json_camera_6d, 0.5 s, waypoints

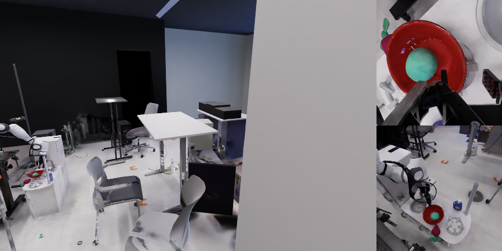R -1895 546 2433, -9 99 -9, 22 11 97, 52. Camera 1276, 0 -96 -26
{"arm": {"position": [-1.895, 0.546, 2.433], "rotation": [-0.970, -0.071, 0.233, 0.225, 0.106, 0.969], "gripper": 0.052}}

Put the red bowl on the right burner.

{"arm": {"position": [-1.891, 0.584, 2.433], "rotation": [-0.970, -0.064, 0.235, 0.229, 0.084, 0.970], "gripper": 0.028}}
